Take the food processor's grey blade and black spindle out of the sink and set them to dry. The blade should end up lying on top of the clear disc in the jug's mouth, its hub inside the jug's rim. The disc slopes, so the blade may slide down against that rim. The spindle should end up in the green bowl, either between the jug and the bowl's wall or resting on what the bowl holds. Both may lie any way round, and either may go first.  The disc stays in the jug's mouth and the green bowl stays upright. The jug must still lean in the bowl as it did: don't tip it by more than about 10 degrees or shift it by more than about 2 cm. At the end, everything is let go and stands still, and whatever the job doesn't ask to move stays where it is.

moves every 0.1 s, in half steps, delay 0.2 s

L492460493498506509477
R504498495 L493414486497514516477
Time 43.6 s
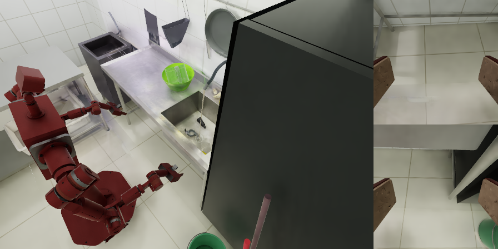C550 R489822416551572546568498427074e401775331 L359823562551576541563500422066e264774493 E500538

R504498495 L489390485496520520493
L486380483493526526500
L489374482490528526500
L492372485492530525500
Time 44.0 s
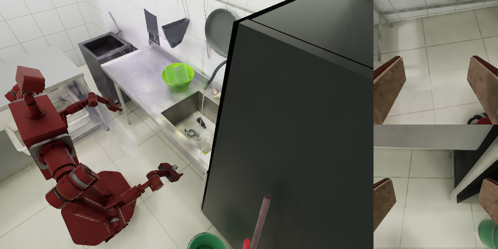C550 R489822416551572546569498427074e401775331 L355804559544585531551505414053e268770503 E500538

L495370485489534525500
L496372486486534525500
L498388487489532519500
L499404492490528515500
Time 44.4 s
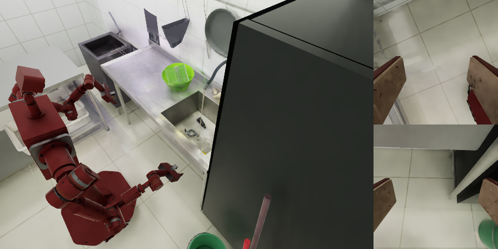C550 R489822416551572546569498427074e401775331 L352778554530595512527503404053e283760521 E500538

L503446497495514509500
L506480502
L506498500
L506498500
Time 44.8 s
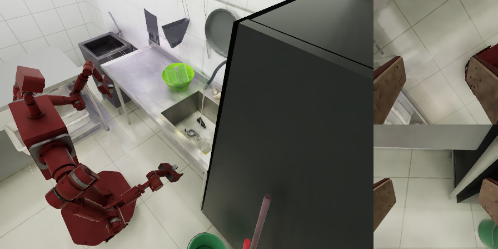C550 R489822415551572546568498427074e401775331 L352766553524597504515500401053e294749530 E500538

L504496501
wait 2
B505499494
B509497488
B514496483
B517495481
B518494480
B518494479
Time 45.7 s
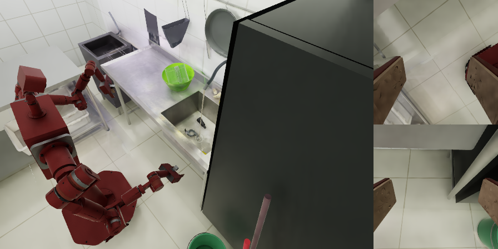C550 R492822413552572545567498426074e402775330 L358766553524597503513500401053e299749532 E500538

B518494479
B518494479
B518494479
B518494480
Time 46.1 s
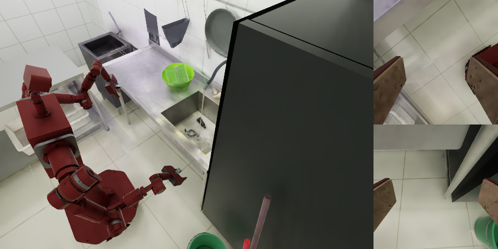C550 R497822407554572542563498423074e404775328 L370766553524597502508500400053e310749535 E500538

B519494480
B519494480
B519494479
B518494479
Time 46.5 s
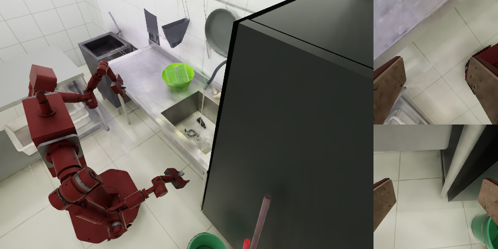C550 R502822402556572541561498421074e405775327 L380766553524597501505500400053e319749536 E500538

B518494479
B518494479
B518494480
B518494480
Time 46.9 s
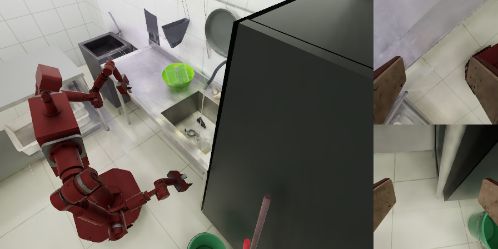C550 R506822397557572538557498418074e407775326 L391766552525597500501500400053e329749538 E500538

B518494480
B518494479
B518494479
B518494479
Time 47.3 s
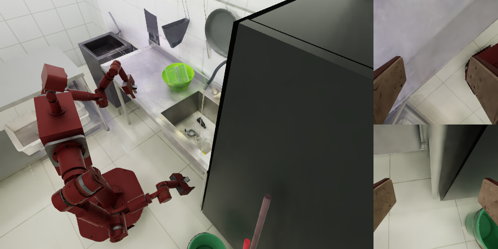C550 R511822391559572536554498416074e409775324 L401766551525597499497500400053e339749540 E500538

B518495479
B519495480
B519495480
B519494480
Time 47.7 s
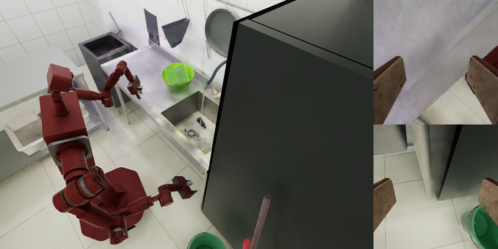C550 R515822385560572533551498414074e411775322 L412766550524597498493500400053e350749540 E500538

B518494479
B518494479
B518494479
B518494479
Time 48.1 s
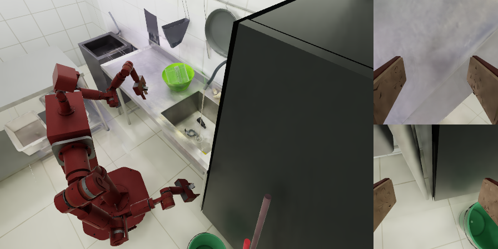C550 R519822379562572531547498412074e412775321 L423766548524597497489500401053e360749541 E500538

B518494480
B518494480
B518494480
B519495480
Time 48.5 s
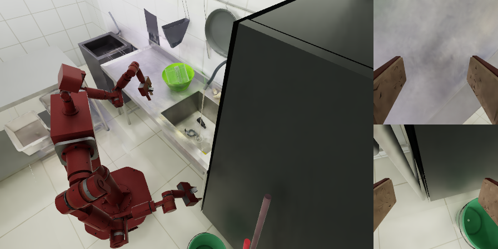C550 R523822373563572529543498410074e414775319 L434766545524597496485500401053e371749541 E500538

B519495479
B519495479
B518494479
B518494479
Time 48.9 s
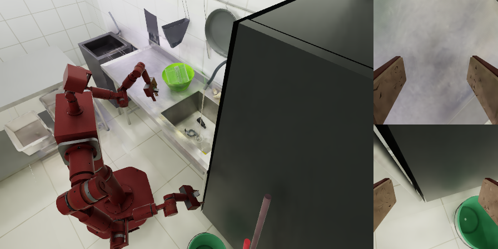C550 R526822367564572526540498408074e415775317 L444766543524597495481500402053e381749541 E500538

B518494480
B518494480
B519495480
B519495480
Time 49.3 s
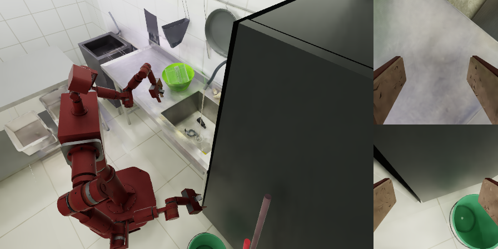C550 R530822360565572523536498407074e416775315 L454766539524597494477500403053e391749540 E500538

B519495479
B518494479
B518494479
B518494479
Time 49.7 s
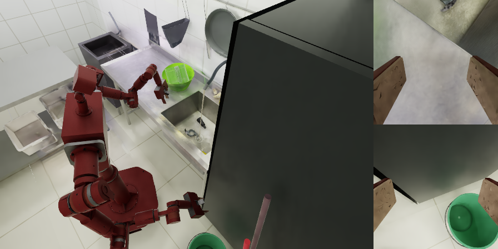C550 R533822354566572521532498405074e418775313 L465766536524597493473500404053e402749539 E500538

B518495479
B518495480
B518495480
B518494480
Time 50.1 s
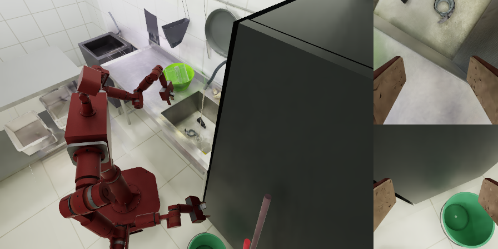C550 R535822347567572518528498404074e419775311 L475766531523597493469500405053e412749537 E500538

B519494480
B519494479
B519495479
B519495479
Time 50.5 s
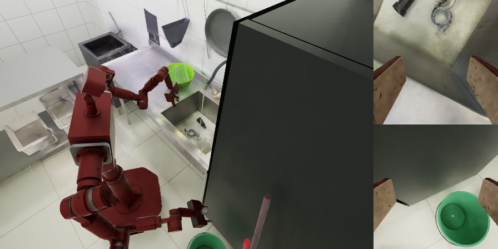C550 R538822340567572515525498403074e420775309 L485766527523597492465500406053e422749535 E500538

B518495479
B518494480
B518494480
B518494480
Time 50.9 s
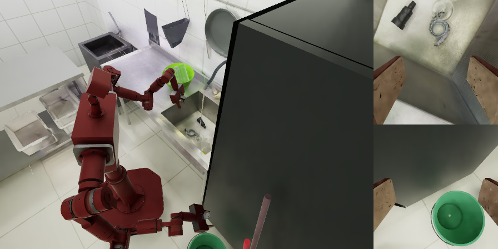C550 R540822333568572513521498402074e421775307 L494766522523597491461500408053e432749533 E500538

B518495479
B518495479
B519495479
B519495479
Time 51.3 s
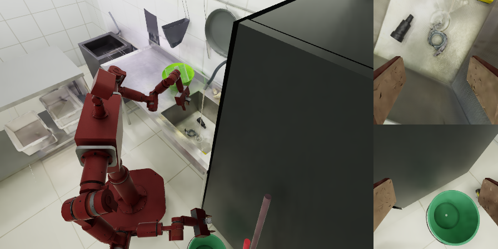C550 R542822326568572510517498401074e422775305 L504766517522597490458500409053e442749530 E500538

B519495479
B519495480
B518494480
B518494480
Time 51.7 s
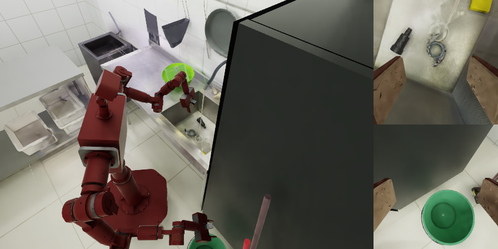C550 R543822319569572507513498401074e422775303 L513766511522597489454500411053e452749527 E500538

B513496485
B509498491
hold
hold
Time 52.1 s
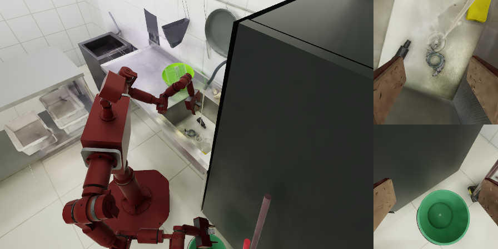C550 R544822313569572505509498400074e423775301 L521766506521597488451500413053e460749524 E500538

hold
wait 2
L511526525508512502500
L522552549514524505500
L527570563518530509500
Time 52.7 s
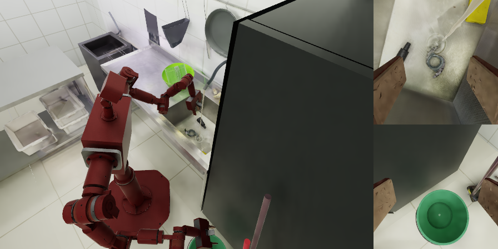C550 R544822313569572505509498400074e423775301 L523768507521597489447502415052e461749526 E500538

L531580570519532511500
L531584568517530511500
L529584566515530511500
L525588559514526509500
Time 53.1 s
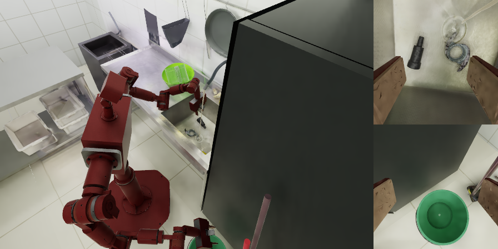C550 R544822313569572505509498400074e423775301 L529785521512599499428508431052e459747532 E500538

L523592555512524509500
L520596547510520508500
L516594539508514506500
L511578523506508504500
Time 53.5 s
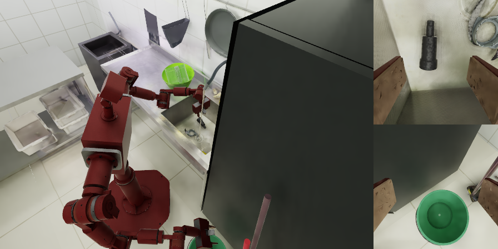C550 R544822313569572505509498400074e423775301 L534805533505600506415507447052e460745533 E500538

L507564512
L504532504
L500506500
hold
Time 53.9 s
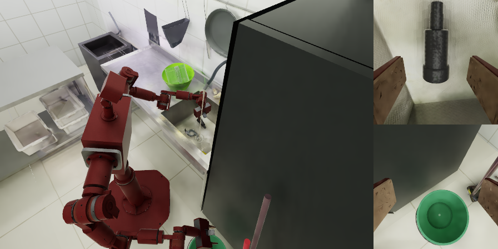C550 R544822313569572505509498400074e423775301 L536819537504600508413507450052e462745531 E500538

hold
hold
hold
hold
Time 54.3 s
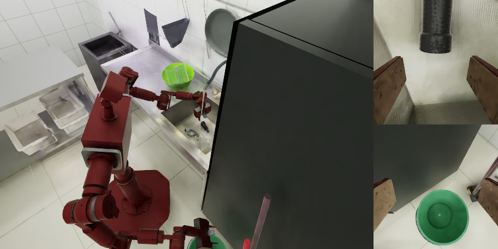C550 R544822313569572505509498400074e423775301 L536819537504600508413507450052e462745531 E500538

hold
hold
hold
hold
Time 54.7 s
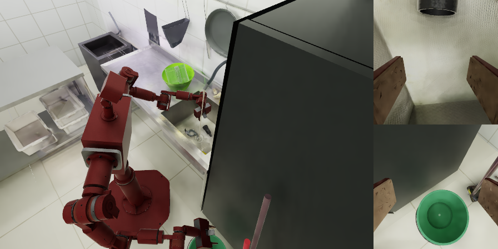C550 R544822313569572505509498400074e423775301 L536819537504600508413507450052e462745531 E500538

L516502469492506494512
L531506437487510489512
L536520430485508489500
L538530430485508487500
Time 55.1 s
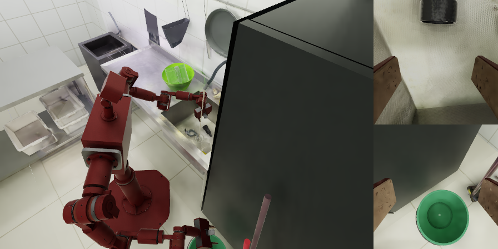C550 R545822313569572505509498400074e423775301 L540818531508600504412509454064e462746529 E500538

L531542448490506491500
L522554467494504496500
L515550481
L510544491
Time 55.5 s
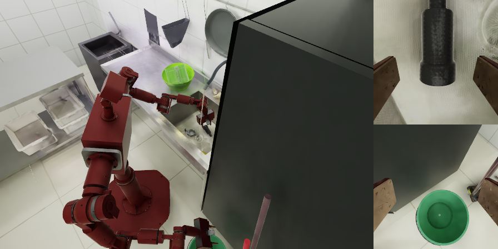C550 R545822313569572505509498400074e423775301 L546828519514599495410511457064e464746522 E500538

L508534494
L506524496
L504512498
hold
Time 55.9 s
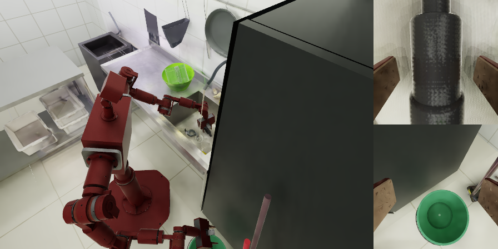C550 R545822313569572505509498400074e423775301 L547836518514599494410511457064e467744517 E500538

hold
hold
hold
L500500500500500500461
L500500500500500500461
